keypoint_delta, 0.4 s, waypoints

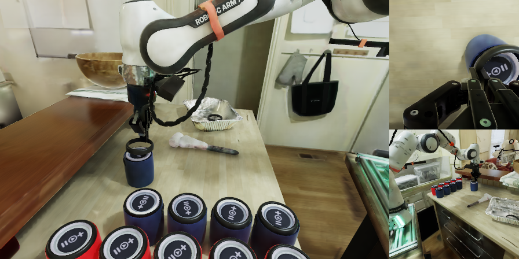R -137 308 545, -3 100 3, -16 3 -99, 4. Camera 440, 2 45 89, 100 -4 0

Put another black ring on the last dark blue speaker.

R492501503499500494499499503
